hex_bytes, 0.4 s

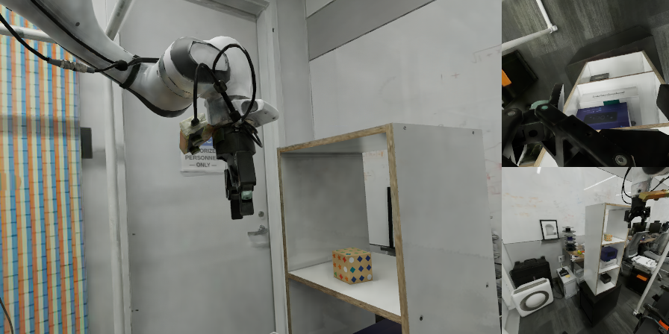R -21 68 533, 4 98 -18, -24 18 95, 88. Camera 226, 0 -4 100, 100 6 0

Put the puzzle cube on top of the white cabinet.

47683B9837FD4848E7000
